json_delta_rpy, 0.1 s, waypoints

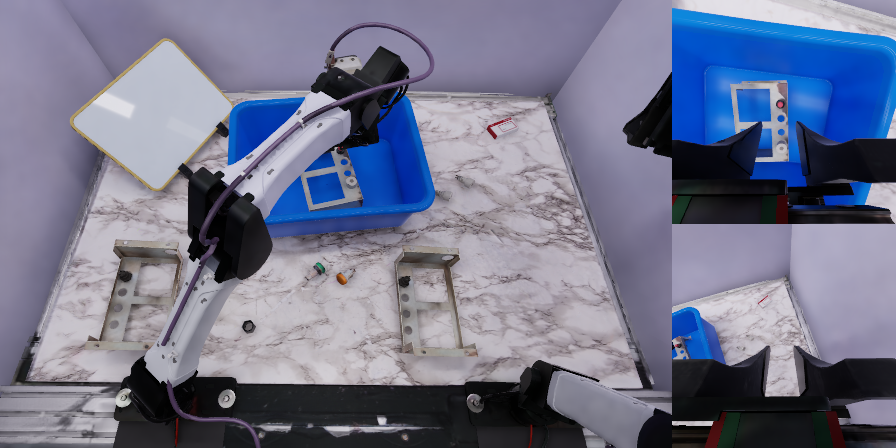R 338 -405 332, 83 -25 -49, -29 -96 0, 40. L 481 17 130, 64 15 -76, 24 -97 1, 55. Camera -24 32 715, 47 0 -89, 1 -100 1

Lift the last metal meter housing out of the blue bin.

{"right": {"position": {"x": 0.6, "y": 0.1, "z": -0.8}, "rotation": {"roll": 0.0, "pitch": -0.1, "yaw": 0.4}}, "left": {"position": {"x": 5.3, "y": 5.1, "z": 4.2}, "rotation": {"roll": 0.1, "pitch": -2.6, "yaw": 1.0}, "grip": 0.62}}
